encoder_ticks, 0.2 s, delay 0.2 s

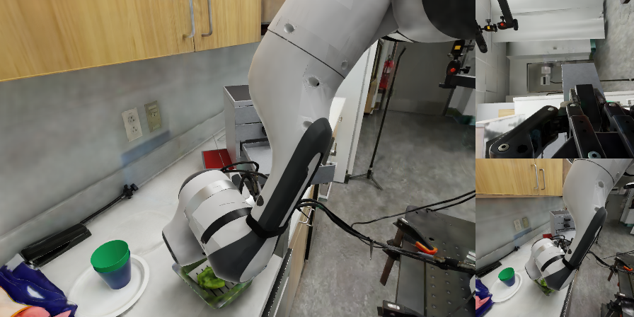R joints 26 46 5 -104 -48 65 73, 419 13 208, -31 -95 1, 5 -3 -100, 20. Camera 241 512 545, 53 -70 -47, -80 -59 -3
2349,2568,2100,868,1503,2785,2878,20

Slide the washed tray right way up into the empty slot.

2344,2581,2084,888,1489,2793,2860,0
